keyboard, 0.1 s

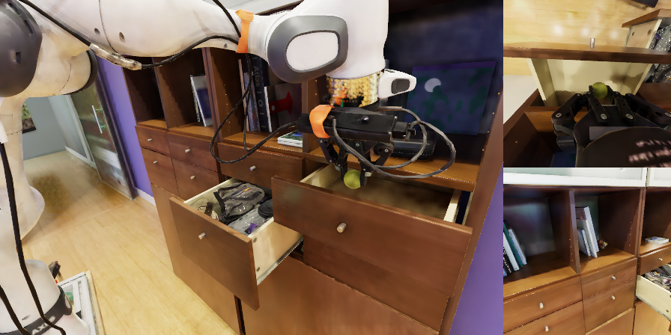R 192 228 463, 13 98 18, -76 -2 65, 36. Camera 571, -3 37 93, 100 9 0

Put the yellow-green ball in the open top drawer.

> d1 f17 w1 x36
